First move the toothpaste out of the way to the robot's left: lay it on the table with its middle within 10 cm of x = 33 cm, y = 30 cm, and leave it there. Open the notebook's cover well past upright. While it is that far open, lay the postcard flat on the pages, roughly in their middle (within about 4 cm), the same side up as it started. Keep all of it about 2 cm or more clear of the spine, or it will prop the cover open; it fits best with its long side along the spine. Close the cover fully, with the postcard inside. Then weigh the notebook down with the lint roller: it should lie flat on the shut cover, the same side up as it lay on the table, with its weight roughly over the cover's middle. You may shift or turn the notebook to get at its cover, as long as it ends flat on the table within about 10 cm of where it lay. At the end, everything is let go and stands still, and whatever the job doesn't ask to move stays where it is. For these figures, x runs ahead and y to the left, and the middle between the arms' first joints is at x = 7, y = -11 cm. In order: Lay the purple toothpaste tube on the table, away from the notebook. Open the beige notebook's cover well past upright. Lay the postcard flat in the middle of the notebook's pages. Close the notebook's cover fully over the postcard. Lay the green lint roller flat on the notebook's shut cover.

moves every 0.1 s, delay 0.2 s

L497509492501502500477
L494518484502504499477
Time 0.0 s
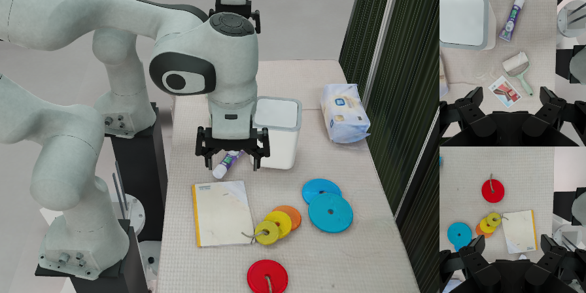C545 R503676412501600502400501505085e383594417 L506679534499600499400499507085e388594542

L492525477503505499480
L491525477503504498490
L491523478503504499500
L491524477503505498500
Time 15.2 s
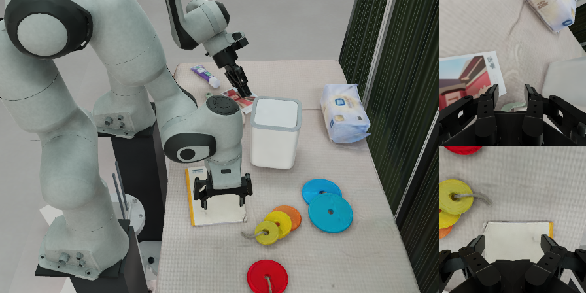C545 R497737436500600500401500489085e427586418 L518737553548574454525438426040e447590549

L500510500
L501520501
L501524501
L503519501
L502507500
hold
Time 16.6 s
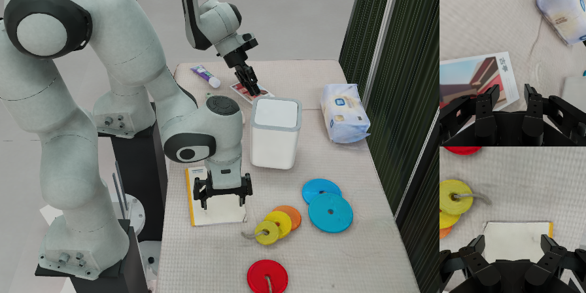C545 R497737435499600500401499489085e428586419 L528745568549574454525438426040e460596558

R506506520483496501500 L502501535
R508506518484496501500 L501501535
R508506516483496501500 L500501534
R506506519483496501500 L499501535
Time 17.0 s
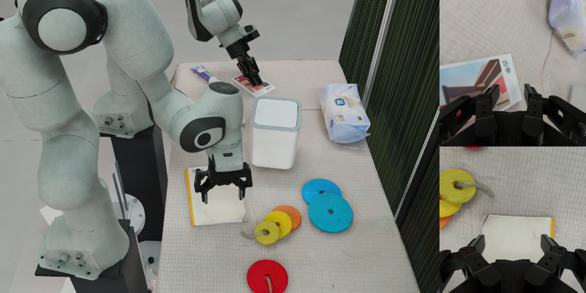C545 R498739442499598480402495483085e434588423 L530746582549574454525438426040e462599563

R507506521483496501500 L499501534
R508506519484496501500 L499500533
R506504511490498501500 L499501520
R505503509492498500500 L499501518
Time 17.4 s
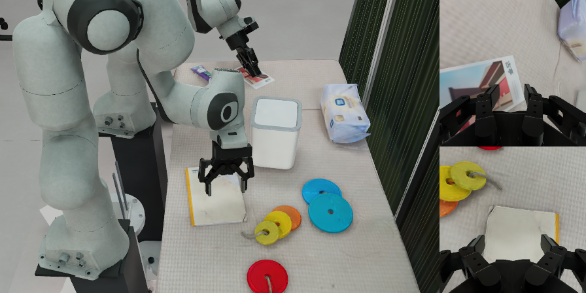C545 R500741450498590456403488479085e445591428 L530746597549574454525438426040e464602568

R504502507492497500500 L499501517
R503504512491497500500 L499501522
R504504510494499500500 L499500515
R504502501 L499501510
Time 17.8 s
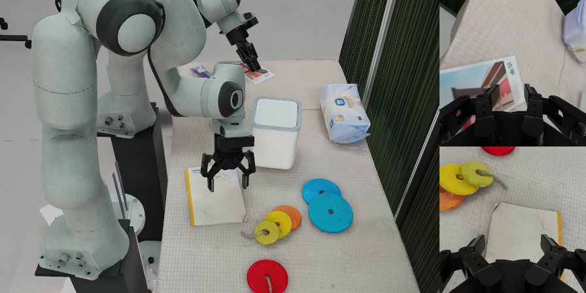C545 R501741454499585447404485477085e451594431 L530746604549574454525438426040e465603571

R503501499 L500501509
L499501511
L499501510
L499500509
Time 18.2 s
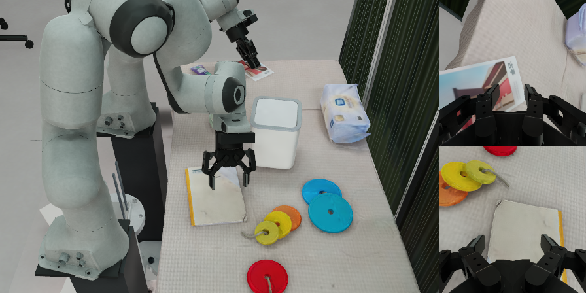C545 R502742454499584445404484478085e453595433 L530746607549574454525438426040e466605573

L499500508
L499500508
L499501506
L499501503
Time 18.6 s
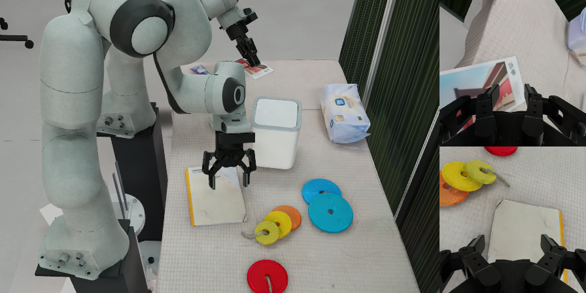C545 R502742454499584445404484477085e453596433 L530746610549574454525437426040e466606574

L499501501
hold
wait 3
R500508500 L499501509
R500516500 L499501518
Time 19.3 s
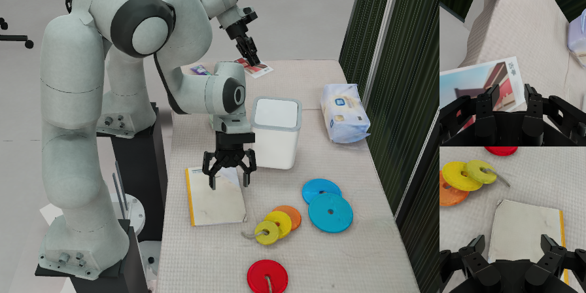C545 R502742454500584445404485477085e455597433 L530746611548574454525438426040e466607575

R499518501 L498491519498500500495
R500513501 L497482512496500500495
R501506501 L492483515491501500500
R500506500 L488491523488501501500
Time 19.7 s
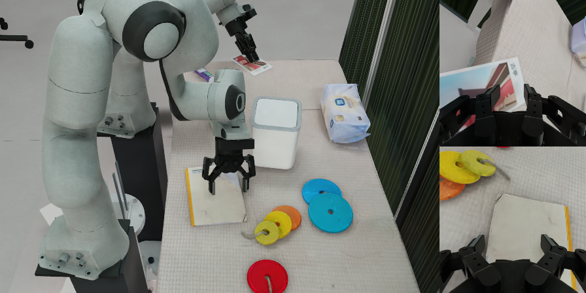C545 R502748454499584445404484477085e459599434 L528742618548573451526435428035e466609579

R500505500 L485500531486502501500
L487500530486502500500
R498500500 L491496526486502500500
R496499500 L489496528486502501500
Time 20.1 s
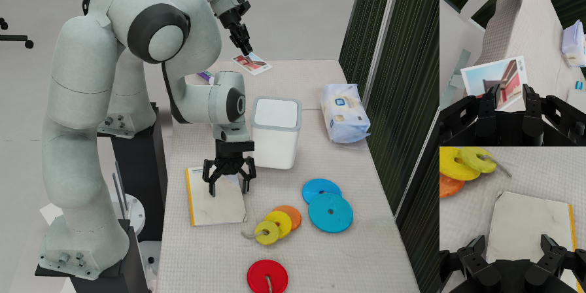C545 R502750454500584445404485477085e460599435 L522742629546563437526423441035e466617589

R494497500 L487499529486502501500
R493495499500500502500 L488500529487501500500
R493492499 L494512518492501499500
R495488499500500502500 L499523507497501499500
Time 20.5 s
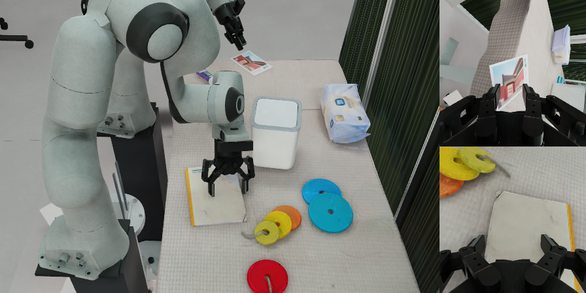C545 R500749454499584445404484477085e458598435 L516743640544551426526414456035e466630599

R493485499499500503500 L508521491
R491484499499500504500 L513511485
R490480499499500506500 L514499483
R489477498499500507500 L513496481
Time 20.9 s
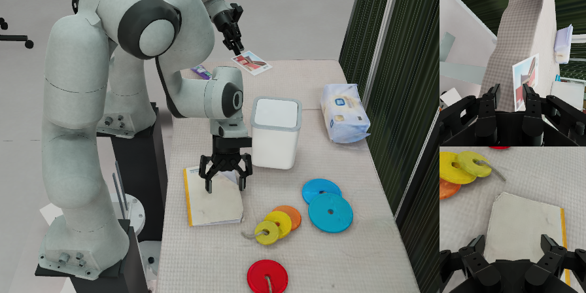C545 R498744454496583444405480477085e454596434 L518751638543550425526413457035e466636603

R485472497498501508500 L508496488500499499466
R483470498498501508500 L504497496500499499466
R478470498498500508500 L501497501500499499469
R475471497499500507500 L502497500500500499479
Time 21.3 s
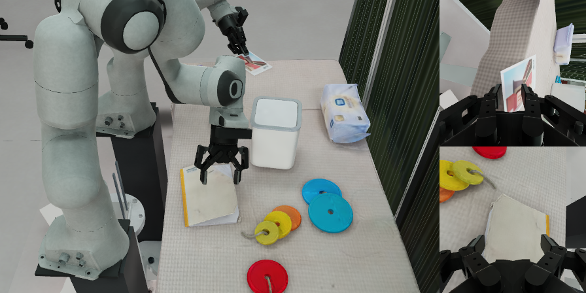C545 R494734453488581442407470478085e447593432 L521751633543551425526414457022e468634601

R481482497500500504500 L503497499500500499487
R481484497500500502500 L502500499500500500488
R477483497500500502500 L502501499500500500488
R472479496500500502500 L503487497
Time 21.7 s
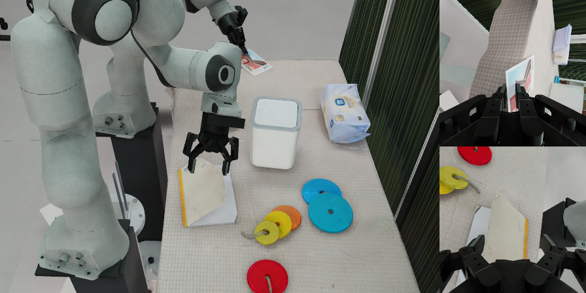C545 R485724452483579441409464478085e434589429 L521750633544550425526413458013e467632600

R473479497500500501500 L505473494
R484490497 L505462492
R494498499 L502465493501500500492
L501473495500499500494
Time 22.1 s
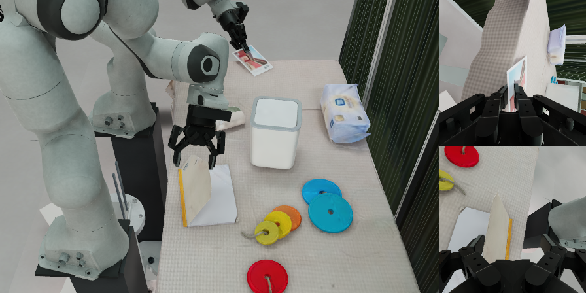C545 R477718451482579441410463478085e425587427 L523740631543550425525413457005e466627598

L500477496
L499486498
L501487496
L500487497
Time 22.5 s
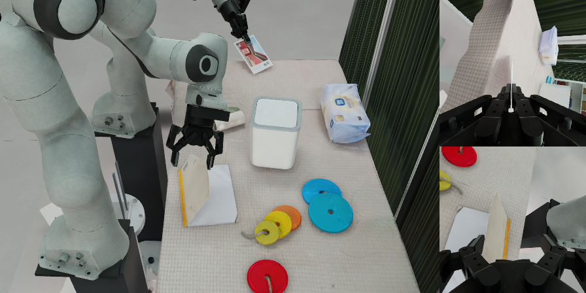C545 R477718451482579441410463478085e425587427 L523733630544551426526414457002e465621594

L500485498
L500486498
L500489498
L500490497
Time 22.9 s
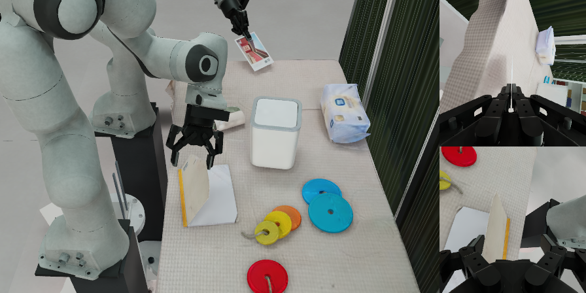C545 R477718452482579441410463478085e425587427 L524729630544551426526414457002e464619593

L500488498
L499488498
L499491498
L499495498
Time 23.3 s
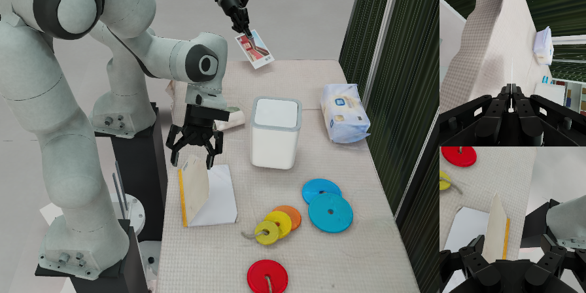C545 R477718451482579441410463478085e425587427 L524726629544551426526414457002e463617592

L499497499
L500496500
L500496500
L500497499
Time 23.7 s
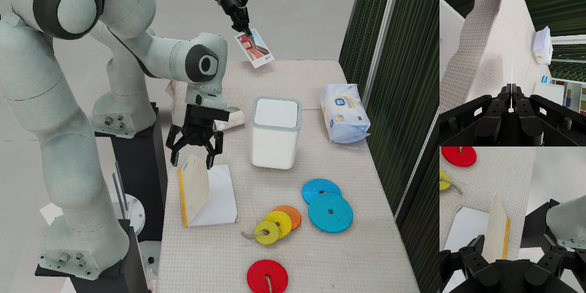C545 R477718451482579441410463478085e425587427 L524726629544550426526414457002e463617591

hold
hold
hold
hold
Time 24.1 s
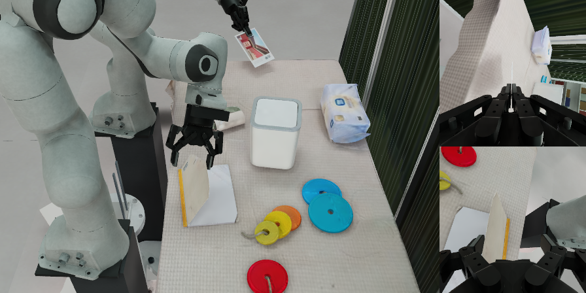C545 R477718451482579441410463478085e425587427 L524725628544550425526413457002e463616590

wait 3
R500503501501503499475 L496498488500502500498
R499505502502506497475 L493496475500503500498
R497507502502507496460 L489495466501504500498
R495506501502506496463 L489496466502504500498
R488504500502505496473 L488496467501504501498
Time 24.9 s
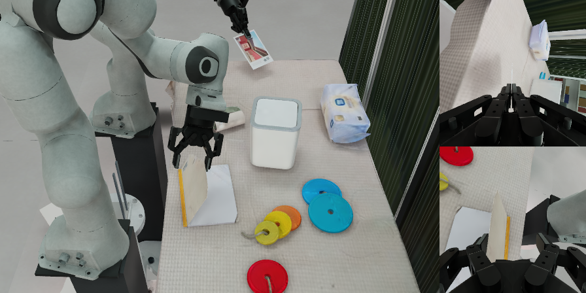C545 R476720452480580444407466484062e423587427 L522724620541550424524413456002e462612587

R481502499503504496483 L489497467501504501498
R474502498503502495493 L490497467502504500498
R472503497502501495500 L489496466502504500498
R472506497502500496500 L489496466501504501498
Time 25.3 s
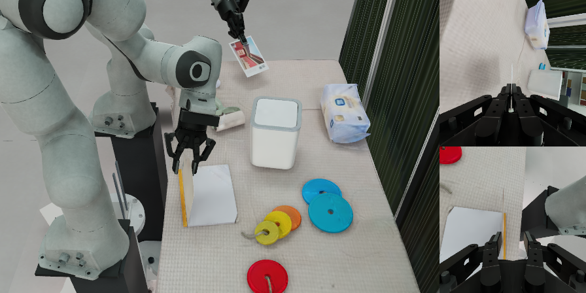C545 R468721451482584448404473488035e415587424 L517722604536551422521414454002e458604579

R473508498502500496500 L489496467501504501498
R476511498503500496500 L490497467501504500498
R477513497502500496500 L489496466501504500498
R482513498502501496508 L489496467502504500498
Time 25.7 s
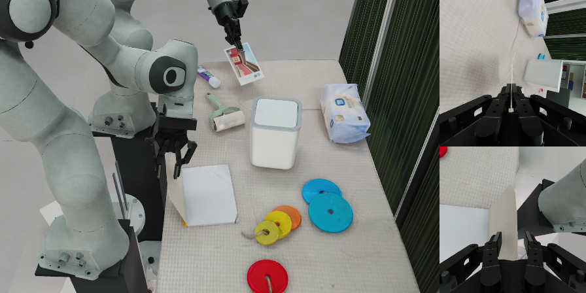C545 R459724450487586450403478488035e406587421 L513720592532551420519414453002e454599572

R486512499502501497508 L489496468502504500498
R488512500502500497510 L490496467501504501498
R487514499502500497500 L489497466501504501498
R491509499 L490497467502504501498
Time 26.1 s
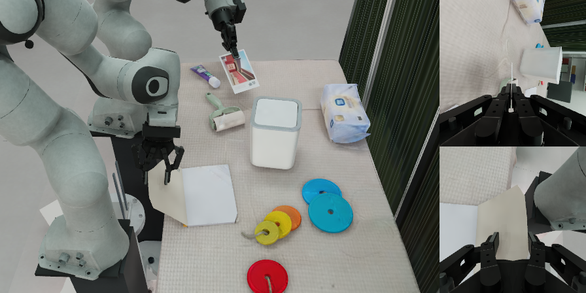C545 R452729449490587452402482488043e401588418 L509718578527552419516414451002e448593565

R497503500 L490496467502504500498
R501498502 L491497467501504500498
L491499467501503501498
L492500467501503501498
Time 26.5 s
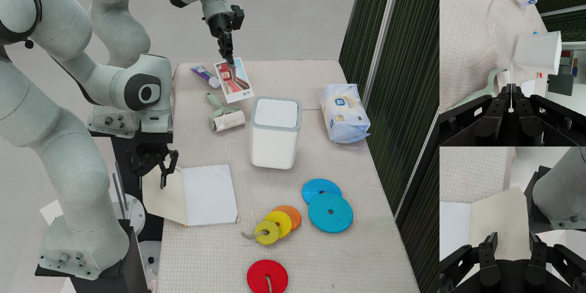C545 R450731449492588453402485488047e400588418 L504716562522553418513415449002e441589557

L493499466502503500498
L494499466502503500498
L494501466
L495502466501502500498
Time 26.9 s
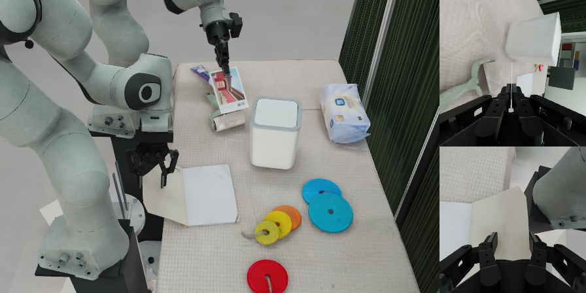C545 R450731449492588453402484488047e400588418 L501716548518554417511416448002e435587551

L495503466501503500498
L496503466
L497504466501502500498
L496505466
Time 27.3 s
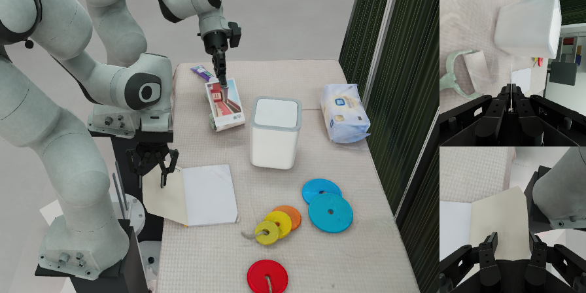C545 R450731449492588453402484488047e400588418 L498716533515554417509416447002e430586546

L498505466501502500498
L498506466
L498505466501502500498
L497506466
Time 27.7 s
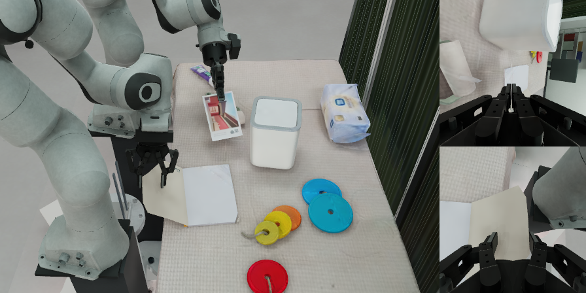C545 R450731449492588453402484488047e400588418 L497718521512554417508416447002e428586542

L498505466502501500498
L498506466502501500498
L498505465501502500498
L498506465
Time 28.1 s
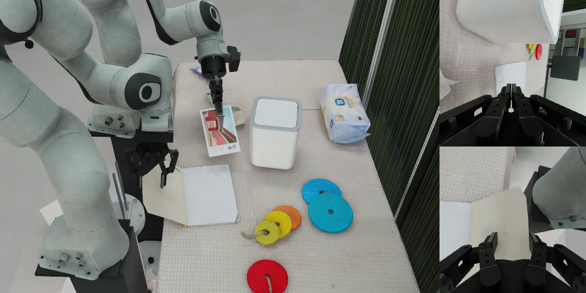C545 R450731449492588453402484488047e400588418 L495720504510555417507416446002e427586539

L498507466501502500498
L498508466
L499507466501502500498
L499507465
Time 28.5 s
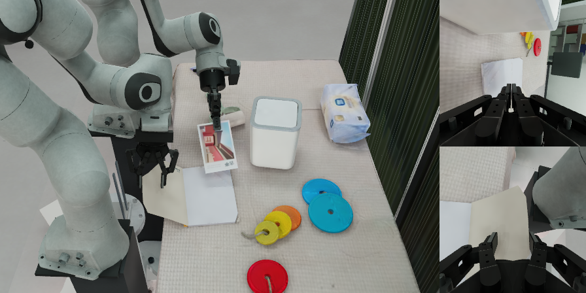C545 R450731449492588453402484488047e400588418 L493722492508555417506416445002e428586537

L499506464501502500498
L499507465
L499507465501502499498
L500512471
